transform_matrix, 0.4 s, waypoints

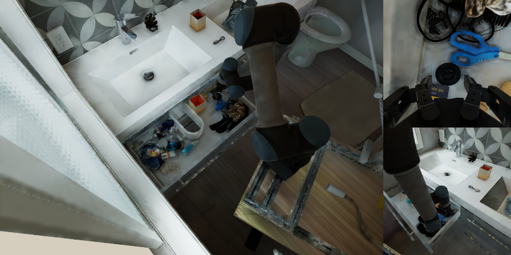R 523 -94 -231, 12 3 -99, -26 97 0, 57. Camera 4 596 983, 33 -31 -89, -65 -76 2
matrix: -0.958 -0.261 0.117 0.523 -0.259 0.965 0.032 -0.094 -0.122 0.000 -0.993 -0.231; gripper: 0.057

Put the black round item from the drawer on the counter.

matrix: -0.958 -0.261 0.116 0.523 -0.258 0.965 0.033 -0.094 -0.120 0.002 -0.993 -0.248
